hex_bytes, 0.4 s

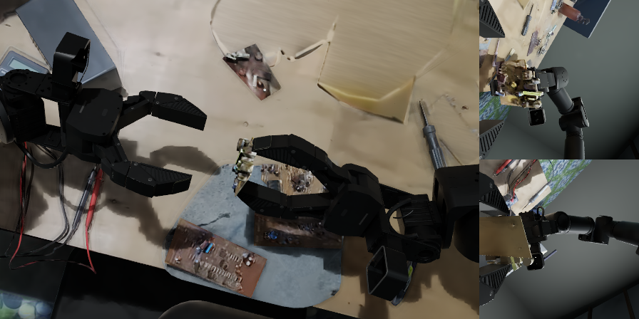R 96 655 108, -96 -6 29, 23 -77 60, 65. L 43 665 126, 97 1 -23, -20 -50 -84, 101. Camera 854, 13 98 18, 99 -13 0

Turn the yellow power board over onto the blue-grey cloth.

800800800800800800C587F8828A5D81081B7E40FD
